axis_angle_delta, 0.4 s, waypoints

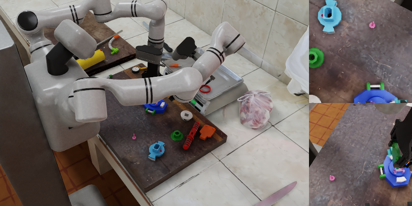R 359 -147 226, -21 45 -87, 91 42 0, 58. L 343 -15 166, -12 -7 -99, -50 87 0, 50. Camera -221 -833 1010, 42 60 -68, 82 -58 0

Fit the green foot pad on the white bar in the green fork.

right position: 0.0 0.0 0.0; gripper: 5.9
left position: -2.3 -1.2 -3.9; rotation: -0.47 0.88 -0.08 6.9; gripper: 3.6
